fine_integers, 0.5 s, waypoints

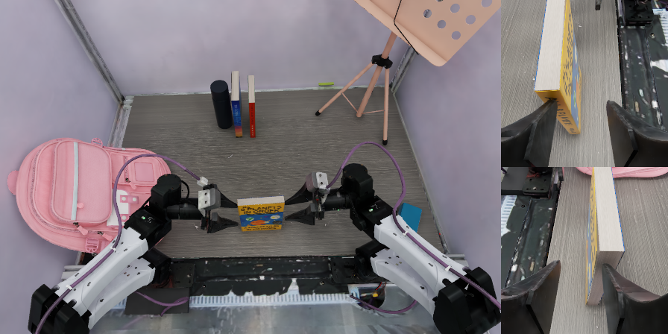R 134 -78 180, -2 99 -15, 100 2 2, 42. L 126 72 182, 4 -97 -23, -100 -4 -2, 45. Camera -188 6 964, 51 2 -86, -2 -100 -4
13378,-7835,18041,-12959,-13418,-11353,4189,12568,7223,18186,14043,-13742,11284,4487

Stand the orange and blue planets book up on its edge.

11810,-9007,16761,-12992,-13743,-10701,4276,11568,7982,17623,13767,-14026,11075,4406
